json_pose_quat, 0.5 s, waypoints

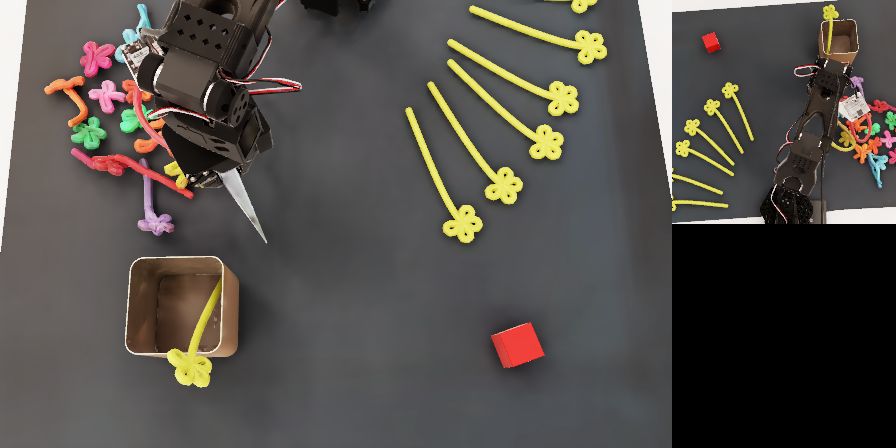R 223 -89 63, 2 -1 -100, -53 85 -2, 16. Camera 385 14 561, -24 -1 -97, -4 100 0
{"arm": {"position": [0.223, -0.089, 0.063], "rotation": [0.006, -0.274, 0.962, -0.007], "gripper": 0.016}}

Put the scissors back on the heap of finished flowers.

{"arm": {"position": [0.191, -0.153, 0.069], "rotation": [0.001, -0.312, 0.950, -0.004], "gripper": 0.000}}
